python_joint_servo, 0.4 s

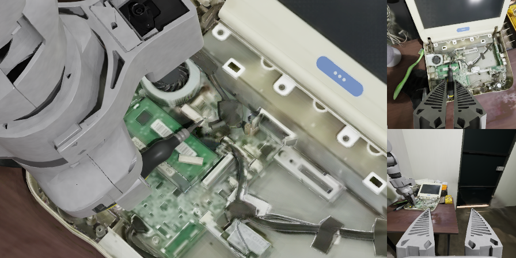R joints -143 4 9 -168 4 -24 7, 361 -263 213, 94 0 -34, 1 -100 3, 119. L joints -31 -25 -161 -41 165 50 -11, 637 68 35, 19 -6 -98, -27 -96 0, 20. Camera 447 -143 804, 30 23 -93, 60 -80 -1
right.servo_j([-2.501, 0.063, 0.163, -2.924, 0.067, -0.413, 0.114])
right.gripper.move(0.119)
left.servo_j([-0.533, -0.436, -2.804, -0.708, 2.886, 0.876, -0.190])
left.gripper.move(0.020)

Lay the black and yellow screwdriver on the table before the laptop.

left.servo_j([-0.551, -0.443, -2.805, -0.733, 2.887, 0.871, -0.198])
left.gripper.move(0.012)
